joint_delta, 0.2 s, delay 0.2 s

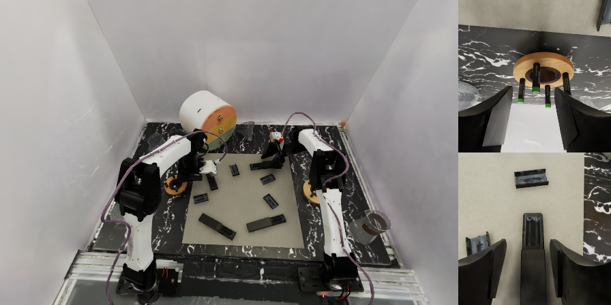R joints 2 155 133 -82 -73 -104, 472 -140 52, -11 95 -29, 99 11 -1, 56. L joints -20 122 99 -69 -9 68, 385 227 77, 3 16 -99, -100 -3 -3, 52. Camera -81 8 817, 62 2 -78, -1 -100 -3

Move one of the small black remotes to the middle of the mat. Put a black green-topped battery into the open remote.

R500500500500500500499 L497507494496498507499
